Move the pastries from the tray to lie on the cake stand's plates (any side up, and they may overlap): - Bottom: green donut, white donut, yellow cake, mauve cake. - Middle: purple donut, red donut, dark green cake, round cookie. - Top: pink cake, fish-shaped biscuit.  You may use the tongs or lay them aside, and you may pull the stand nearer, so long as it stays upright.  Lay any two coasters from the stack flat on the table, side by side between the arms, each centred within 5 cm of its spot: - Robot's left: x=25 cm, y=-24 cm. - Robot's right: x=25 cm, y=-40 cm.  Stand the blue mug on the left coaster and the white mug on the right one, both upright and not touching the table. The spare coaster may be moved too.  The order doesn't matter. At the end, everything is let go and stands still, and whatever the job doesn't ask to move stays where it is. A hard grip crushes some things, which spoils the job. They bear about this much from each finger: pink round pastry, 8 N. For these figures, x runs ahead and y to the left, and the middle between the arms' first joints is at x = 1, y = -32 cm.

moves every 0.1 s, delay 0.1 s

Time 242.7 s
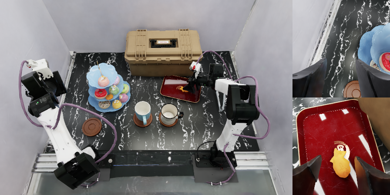C559 R549717406420544540546502589057 L391664370472548583595500532049

R501518501
R501517504
R502511506504501499500
R502508508505501499500
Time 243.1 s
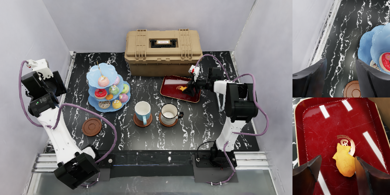C559 R549724404420546538546507589057 L391664370472548583595500532049

R502507508505501499500
R502505508505501499500
R502504508505501499500
R502505507504501499500
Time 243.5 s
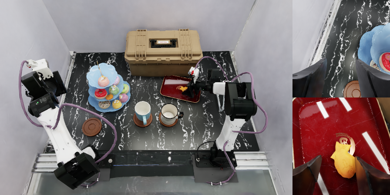C559 R549727404420546538546506589057 L391664370472548583595500532049

R502506507504501499500
R502506507504501499500
R502503506504501499500
R502501506503501499500
